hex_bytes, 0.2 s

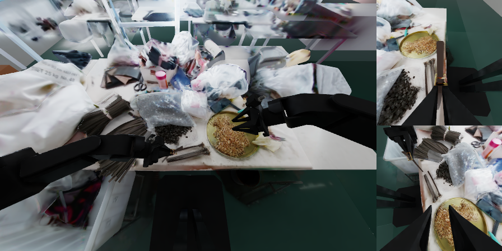R 178 337 196, -69 71 14, 19 -1 98, 34. L -66 412 110, 81 59 6, 7 0 -100, 8. Base. Camera 639, 1 87 49, 100 -1 0

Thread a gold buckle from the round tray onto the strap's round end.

6E68597307BB81083FA9083D8119467FE7147E7FFF800800800
